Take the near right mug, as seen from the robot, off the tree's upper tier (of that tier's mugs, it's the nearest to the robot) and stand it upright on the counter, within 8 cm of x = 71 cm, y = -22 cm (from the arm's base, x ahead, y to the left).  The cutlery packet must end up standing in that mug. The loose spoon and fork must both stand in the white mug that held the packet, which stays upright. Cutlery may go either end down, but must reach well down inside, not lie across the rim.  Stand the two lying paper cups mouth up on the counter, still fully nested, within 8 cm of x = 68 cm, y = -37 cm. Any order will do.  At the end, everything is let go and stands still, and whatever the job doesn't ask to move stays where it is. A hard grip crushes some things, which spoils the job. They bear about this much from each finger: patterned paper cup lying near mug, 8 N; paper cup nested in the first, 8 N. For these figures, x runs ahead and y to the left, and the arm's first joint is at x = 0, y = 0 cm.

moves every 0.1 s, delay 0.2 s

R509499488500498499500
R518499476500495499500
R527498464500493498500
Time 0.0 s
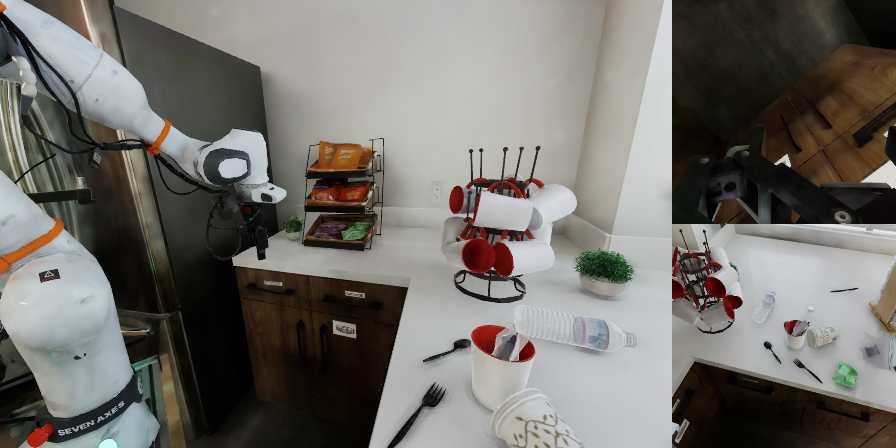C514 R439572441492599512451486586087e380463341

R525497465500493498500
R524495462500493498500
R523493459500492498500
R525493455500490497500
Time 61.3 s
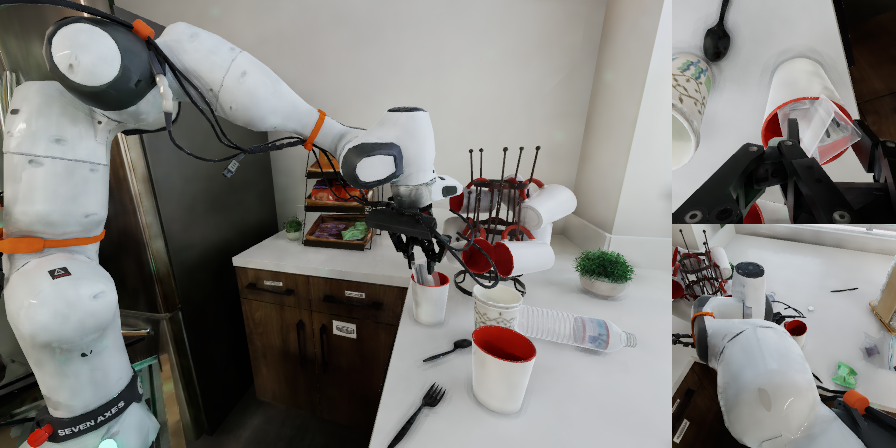C514 R547567398518596519427500568043e422470364

R490461467501505501500
R492475458501508502500
R494489457500509502500
R495507456500510502500
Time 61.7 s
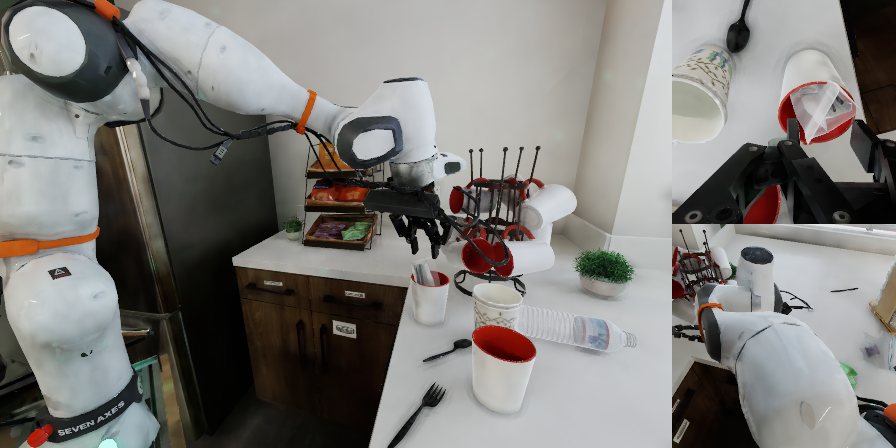C514 R548554391522595520428502570043e419467358

R495518458500510502500
R497521463500510501500
R500527467501510500500
R502532471502511499500
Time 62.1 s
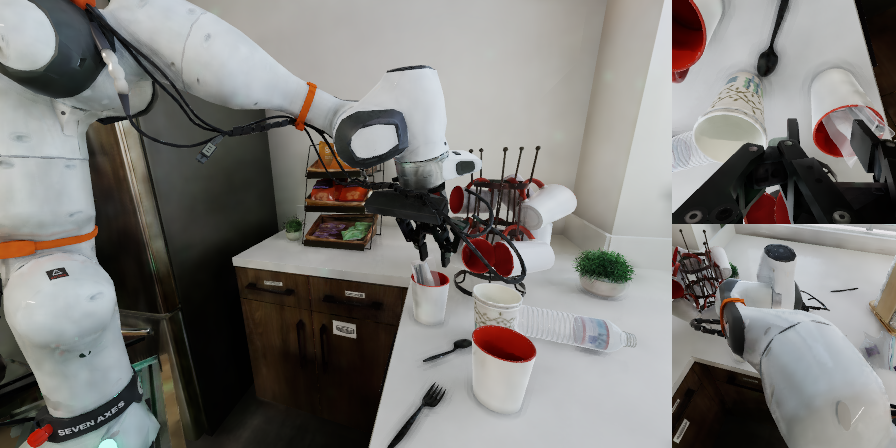C514 R549556379523596519434501575043e418467355

R503531478502510499500
R505535484502510499500
R506535491501509499500
R507533494501508498500
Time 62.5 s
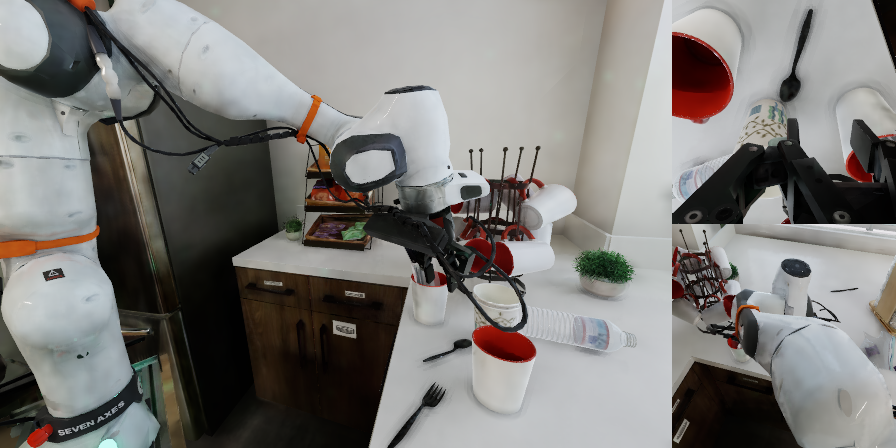C514 R549566370526595518443500582043e419467355

R506524497500506499500
R506521499500505499500
R505517502501504499500
R505516504501504499500
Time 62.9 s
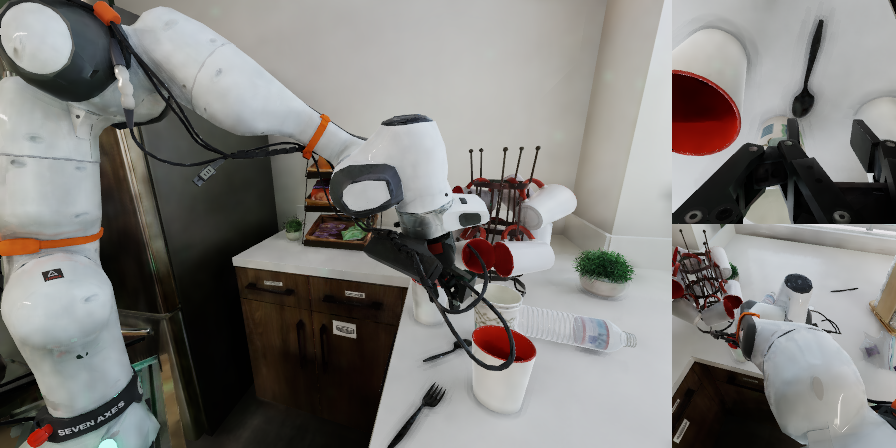C514 R550574368528595516449500586043e422469358

R504515503501503499500
R504514503500503499500
R503513502
R503512502501503499500
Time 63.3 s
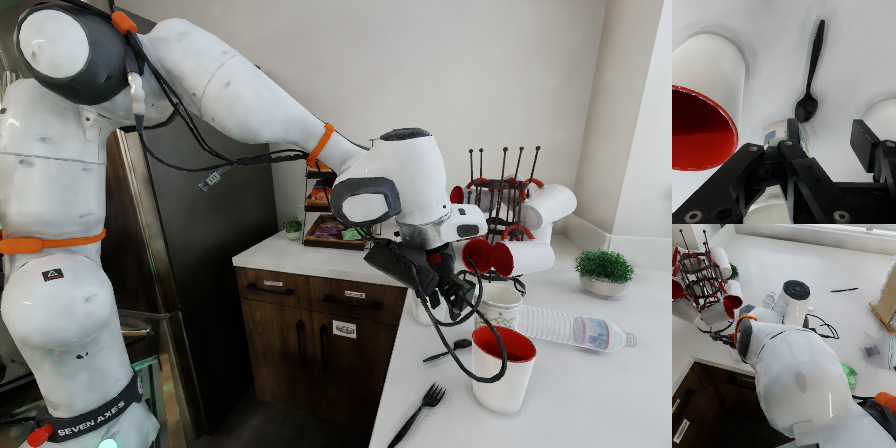C514 R551578369529594516452500588043e424470360

R503512502501503499500
R503510502
R503507501
R502504501
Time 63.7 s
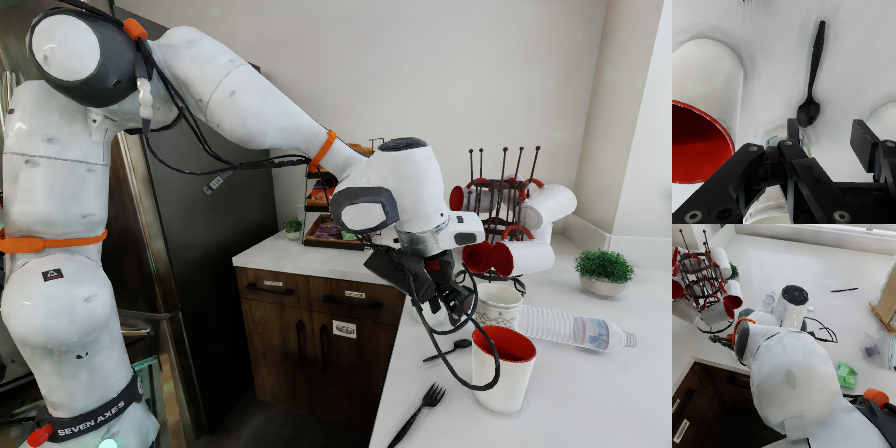C514 R551581369531594515454500589043e425470362

R502502501
R502502501
R502502501
R502502501
R502501501
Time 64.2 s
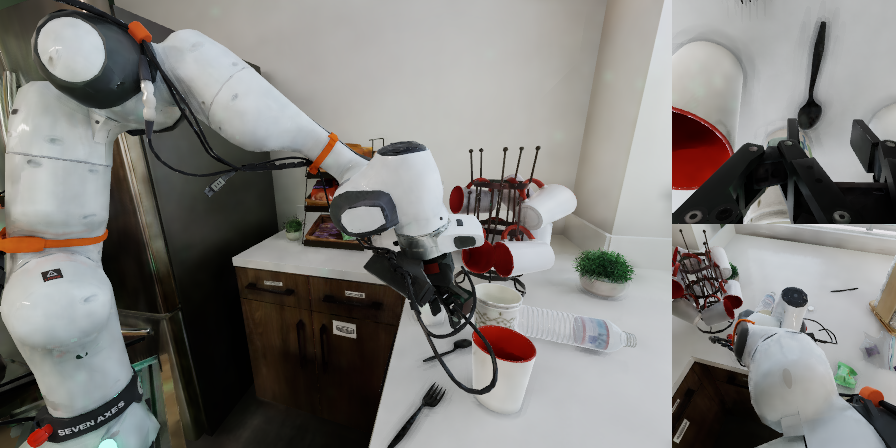C514 R551581369531594516455500589043e425471362

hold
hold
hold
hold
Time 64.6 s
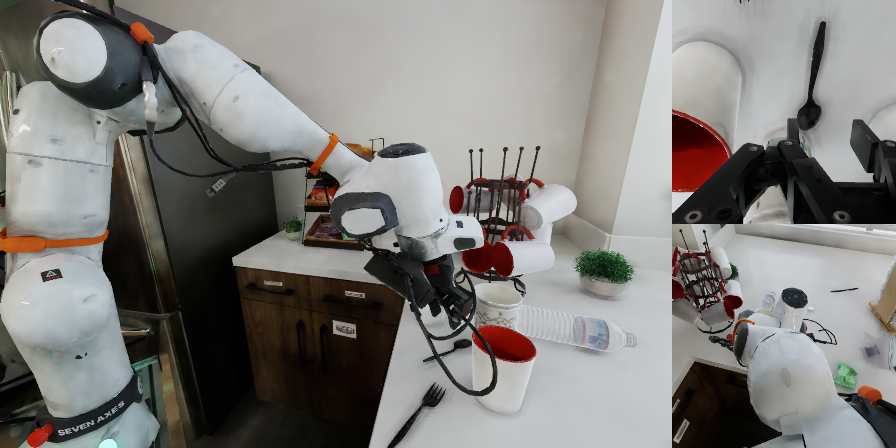C514 R551582369531594516455500589043e425471362

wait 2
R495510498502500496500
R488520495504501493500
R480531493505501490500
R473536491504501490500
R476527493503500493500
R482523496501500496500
